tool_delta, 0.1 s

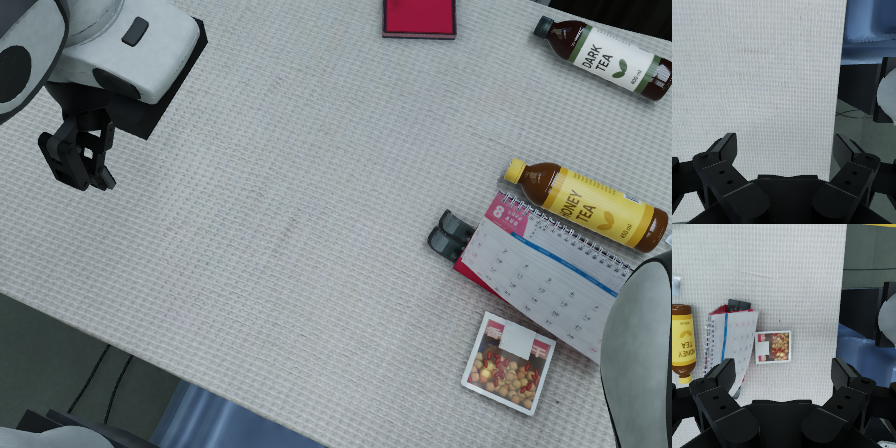R 275 569 94, -2 100 -3, -40 -3 -91, 85. L -185 571 297, -2 100 -2, -41 -3 -91, 85. Camera 885, 0 94 35, 100 0 0

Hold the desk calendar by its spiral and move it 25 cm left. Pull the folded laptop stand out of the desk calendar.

R497495503500500501465 L508494507500502501500
